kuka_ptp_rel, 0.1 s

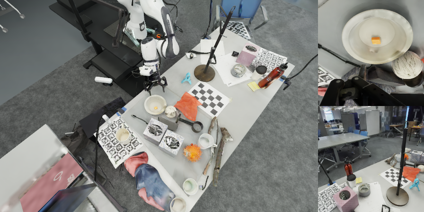R joints -29 31 0 -122 55 182 -49, 534 -383 135, 40 -25 -88, 55 83 2, 87. Camera 896 -793 1028, -29 35 -89, 76 64 0

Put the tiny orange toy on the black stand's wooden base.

PTP_REL {A1 0.46, A2 0.08, A3 -0.53, A4 0.01, A5 -0.22, A6 -0.15, A7 0.41}
